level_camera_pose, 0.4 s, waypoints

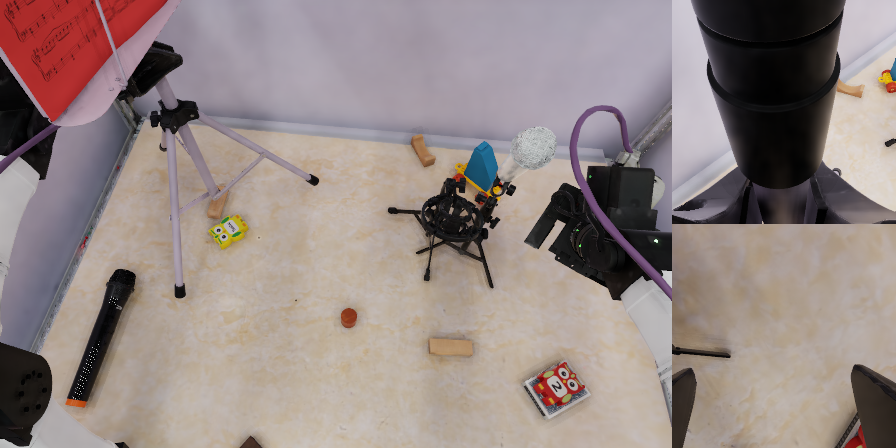R 369 611 299, 37 76 53, 82 0 -58, 85. L -227 390 485, 76 2 65, 66 -1 -76, 17. Camera 797, 0 87 49, 100 0 0
R592653325537576553582500442085 L443598371576502565566499424017

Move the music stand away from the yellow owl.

R592653325537576553582501442086 L430599373577503563564499423000
